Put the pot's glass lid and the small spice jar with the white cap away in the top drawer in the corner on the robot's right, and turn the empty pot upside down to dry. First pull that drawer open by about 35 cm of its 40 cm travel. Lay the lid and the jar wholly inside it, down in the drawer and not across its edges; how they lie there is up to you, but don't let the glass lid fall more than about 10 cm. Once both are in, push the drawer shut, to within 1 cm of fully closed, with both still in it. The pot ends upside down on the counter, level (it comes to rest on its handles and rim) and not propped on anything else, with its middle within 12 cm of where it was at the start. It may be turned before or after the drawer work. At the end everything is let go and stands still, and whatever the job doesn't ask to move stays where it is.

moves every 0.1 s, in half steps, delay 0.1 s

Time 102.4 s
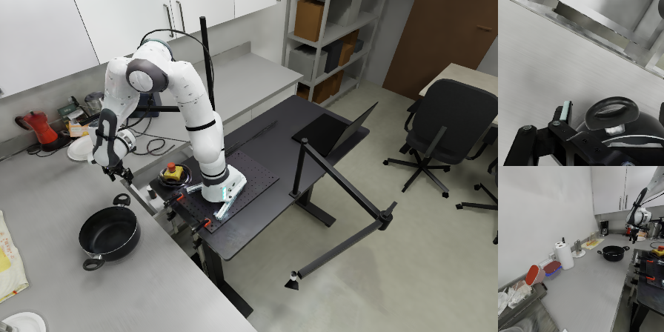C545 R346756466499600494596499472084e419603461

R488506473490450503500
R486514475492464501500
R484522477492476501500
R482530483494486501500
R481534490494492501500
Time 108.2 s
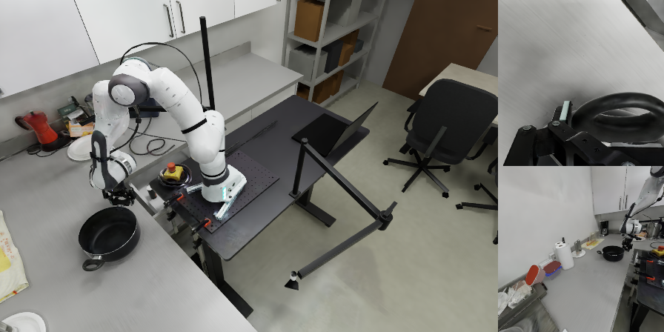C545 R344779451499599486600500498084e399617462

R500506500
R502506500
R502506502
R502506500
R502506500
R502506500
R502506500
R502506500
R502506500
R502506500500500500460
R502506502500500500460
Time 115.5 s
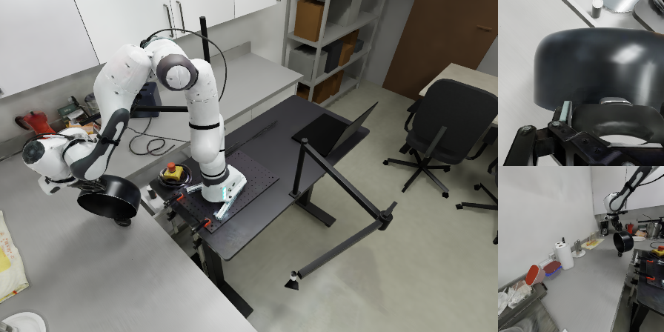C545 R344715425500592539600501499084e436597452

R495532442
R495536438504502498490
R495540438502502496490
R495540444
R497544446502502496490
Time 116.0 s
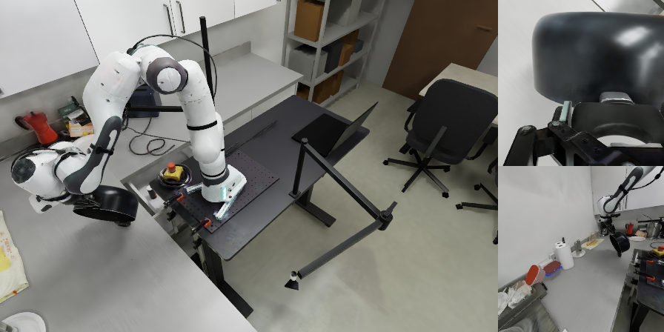C545 R343719408499593537600501498084e427601449

R497548446502502496490
R500548450502502496490
R500552450502502496490
R500556450500502496490
R498558450500502498490
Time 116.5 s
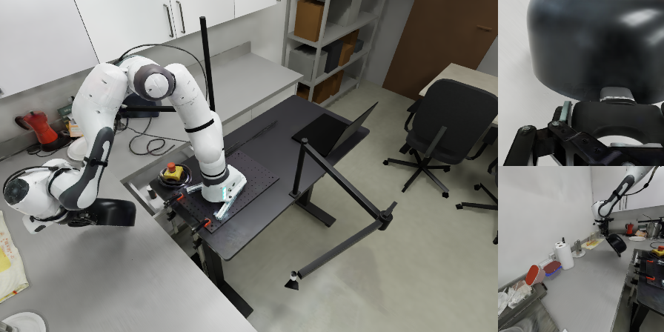C545 R343727392500594533600501499084e417606446

R496560450498502498490
R492560451498502500490
R488556453498502500490
R484556455496502502490
R480558456
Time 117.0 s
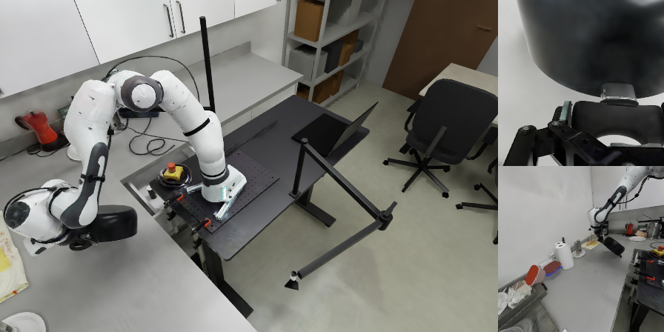C545 R345740378502596529600499498084e407614441

R479552464498502504490
R479556468498502504490
R477560470496502504490
R478560474496500504490
R476566478496500504490
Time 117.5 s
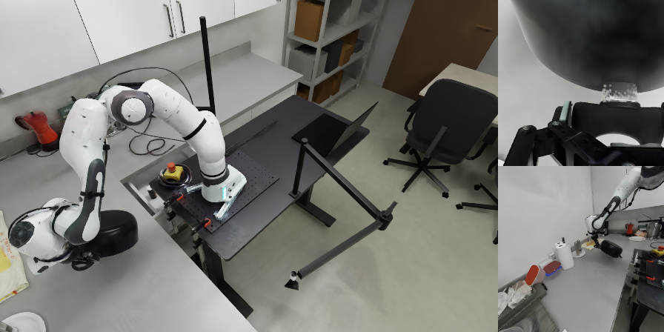C545 R345754368503597524600498498084e399624435

R476568480496500504490
R474568480497500506490
R472570482499500506490
R471570485499500506490
R471558489501500506490
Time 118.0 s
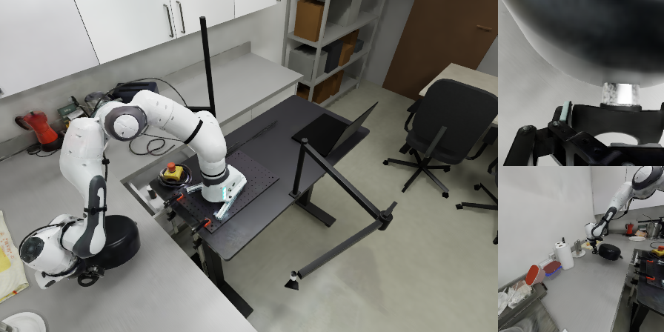C545 R346771361504598520600497497084e393635430

R469556489501500506490
R469552491501500508490
R469546493501500508490
R470538497501500508490
R468526501501498508490
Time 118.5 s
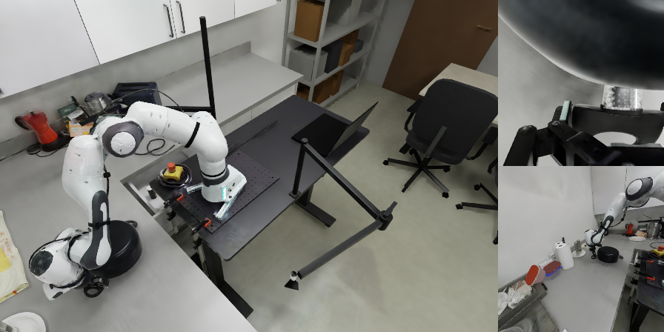C545 R346785358504598519600497497084e390645425

R468516503501500508490
R468506505501500508490
R468494507501498508490
R469490509503498508490
R471488509503498508490
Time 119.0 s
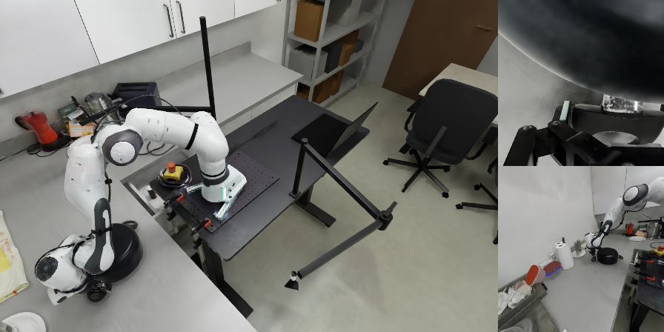C545 R346794357504598518600497497084e389652423

R471490509503498508490
R471492509503498508490
R471490509501498508490
R469484511501498508490
R469484511501498508490
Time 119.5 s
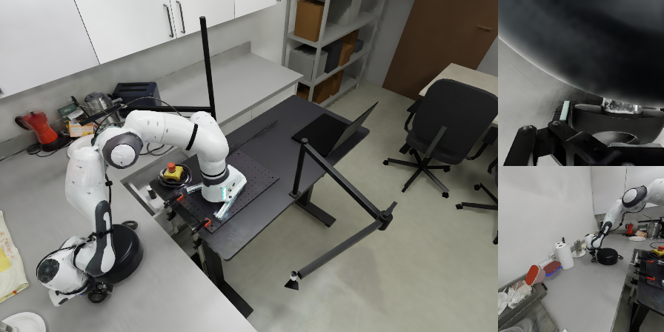C545 R346796357504598519600497497084e389654422

R471484511501498508490
R471484511501498508490
R471484511501498508490
R471484511501498508490
R473484510501498506490
R475484510503496506490
R481484510
R488484505
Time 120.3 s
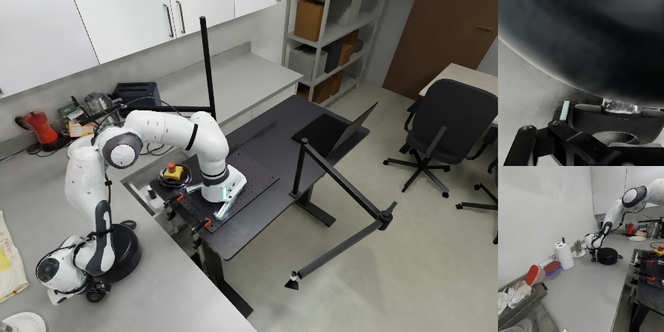C545 R343796357501598519600499497084e389654422

R496484502
R500486502
R502488504
R504490504
R507492505
